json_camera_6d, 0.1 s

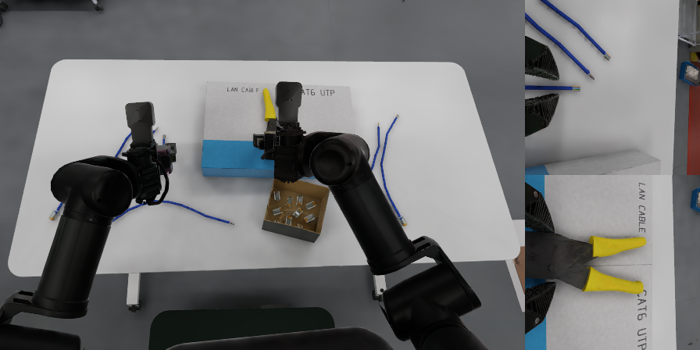R 35 -88 912, -5 -20 98, 100 3 6, 57. L -250 -69 921, -12 -28 95, 99 -8 10, 18. Camera 862, 6 -40 -92
{"right": {"position": [0.035, -0.088, 0.912], "rotation": [0.037, -0.979, -0.203, 0.998, 0.025, 0.061], "gripper": 0.057}, "left": {"position": [-0.250, -0.069, 0.921], "rotation": [-0.046, -0.957, -0.285, 0.992, -0.077, 0.099], "gripper": 0.018}}

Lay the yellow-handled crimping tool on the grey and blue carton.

{"right": {"position": [0.035, -0.089, 0.912], "rotation": [0.036, -0.979, -0.202, 0.998, 0.024, 0.059], "gripper": 0.018}, "left": {"position": [-0.249, -0.068, 0.927], "rotation": [-0.039, -0.957, -0.287, 0.993, -0.070, 0.097], "gripper": 0.017}}
